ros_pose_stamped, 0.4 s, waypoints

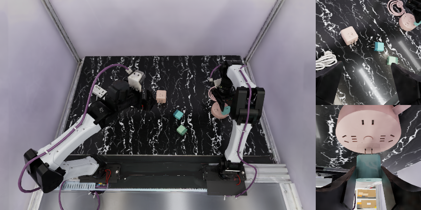R 327 -346 79, -22 -7 -97, 34 -94 -1, 42. L 275 65 267, 68 -59 -43, -56 -80 21, 86. Camera -161 1 955, 50 2 -87, 1 -100 -2
right_pose: {position: {x: 0.3269, y: -0.3460, z: 0.0791}, orientation: {x: 0.978, y: 0.175, z: -0.113, w: 0.014}}
right_gripper: {position: 0.0420}
left_pose: {position: {x: 0.2752, y: 0.0650, z: 0.2670}, orientation: {x: 0.820, y: -0.202, z: 0.477, w: 0.243}}
left_gripper: {position: 0.0864}

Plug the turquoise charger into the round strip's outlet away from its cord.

right_pose: {position: {x: 0.3301, y: -0.3456, z: 0.0577}, orientation: {x: 0.977, y: 0.174, z: -0.120, w: 0.013}}
right_gripper: {position: 0.0260}
left_pose: {position: {x: 0.2752, y: 0.0650, z: 0.2671}, orientation: {x: 0.820, y: -0.202, z: 0.477, w: 0.243}}
